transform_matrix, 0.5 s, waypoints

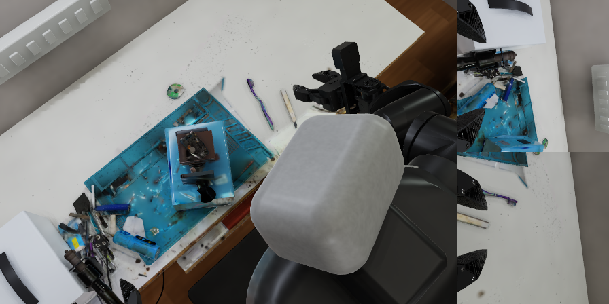R 341 -362 125, 72 -11 -69, -18 -98 -3, 59. L 273 337 207, 80 -21 -57, -26 -97 -1, 92. Camera 112 126 1013, 23 -21 -95, -67 -74 0
right matrix: 0.674 -0.179 0.716 0.341 -0.145 -0.983 -0.109 -0.362 0.724 -0.031 -0.689 0.125; gripper: 0.059
left matrix: 0.544 -0.256 0.799 0.273 -0.152 -0.967 -0.206 0.337 0.825 -0.009 -0.565 0.207; gripper: 0.092

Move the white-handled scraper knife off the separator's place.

right matrix: 0.698 -0.474 0.536 0.297 -0.375 -0.881 -0.290 -0.308 0.610 0.001 -0.793 0.078; gripper: 0.048
